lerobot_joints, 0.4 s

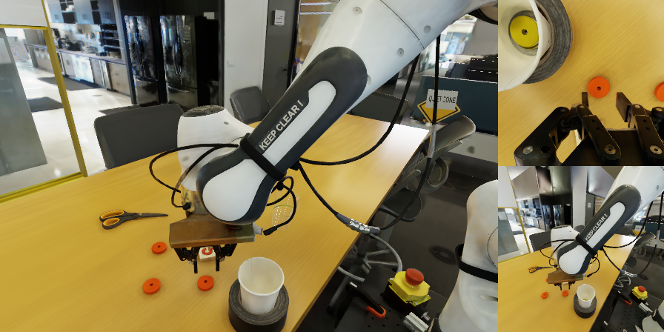R joints 23 5 0 -140 -3 145 62, 450 193 61, 0 0 -100, 61 80 0, 42. Camera 112 459 516, 59 -68 -44, -74 -67 5
{"j1.pos": 23.1, "j2.pos": 4.7, "j3.pos": -0.1, "j4.pos": -139.6, "j5.pos": -2.5, "j6.pos": 145.0, "j7.pos": 62.1, "grip.pos": 48}

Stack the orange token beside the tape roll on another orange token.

{"j1.pos": 23.5, "j2.pos": 5.9, "j3.pos": -0.5, "j4.pos": -138.8, "j5.pos": -2.4, "j6.pos": 145.3, "j7.pos": 61.5, "grip.pos": 48}
